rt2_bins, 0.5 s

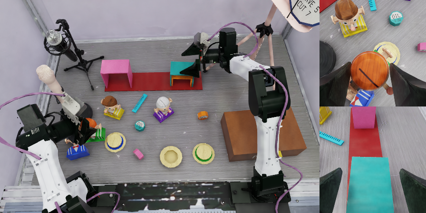R 497 -64 132, 11 98 -15, 99 -9 8, 86. L 210 284 171, 64 -57 -51, -67 -74 0, 56. Camera -167 13 957, 49 3 -87, -2 -100 -4

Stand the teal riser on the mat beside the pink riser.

0 128 127 116 127 134 128 0 128 128 128 128 128 128 210
